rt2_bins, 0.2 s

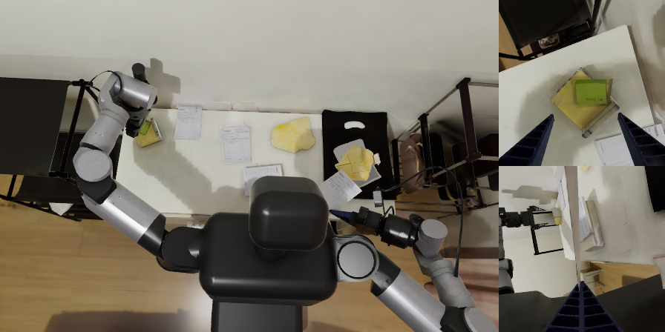R 145 -221 126, 40 84 -35, -16 -31 -94, 1. L 442 442 97, 8 24 -97, 95 -32 0, 79. Camera -40 56 1189, 30 0 -96, 3 -100 1

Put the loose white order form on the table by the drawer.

0 133 151 130 128 127 143 255 128 128 128 128 128 128 57
